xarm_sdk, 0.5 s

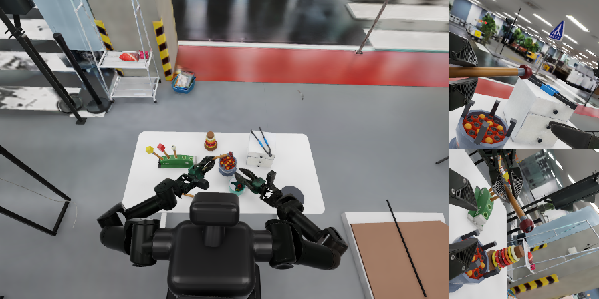R 459 -115 178, 67 73 -13, 65 -66 -39, 41. L 520 25 210, 78 -61 -16, -40 -28 -87, 14. Camera -169 -22 1339, 55 -1 -83, 1 -100 2
right.set_servo_cartesian([458.9, -114.8, 177.8, -108.6, -65.8, -25.2])
right.set_gripper_position(366)
left.set_servo_cartesian([519.9, 25.2, 210.1, -100.3, -27.6, -123.1])
left.set_gripper_position(124)

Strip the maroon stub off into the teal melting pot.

right.set_servo_cartesian([444.5, -177.5, 137.7, -145.4, -70.2, 24.6])
right.set_gripper_position(372)
left.set_servo_cartesian([543.3, 21.5, 210.5, -105.0, -7.5, -129.0])
left.set_gripper_position(0)
